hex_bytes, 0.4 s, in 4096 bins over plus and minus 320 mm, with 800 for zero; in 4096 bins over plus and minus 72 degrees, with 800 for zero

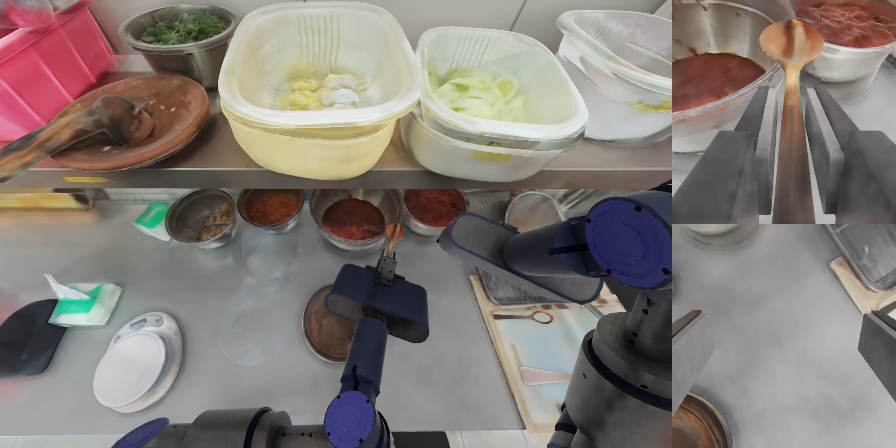R 254 405 183, 23 90 36, 85 0 -53, 64. L 112 467 218, 30 47 83, 94 -2 -33, 13. Camera 665, 0 84 54, 100 -1 0

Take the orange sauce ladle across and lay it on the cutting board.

80080080080080080048B7DEAC666E6F783088FFFF
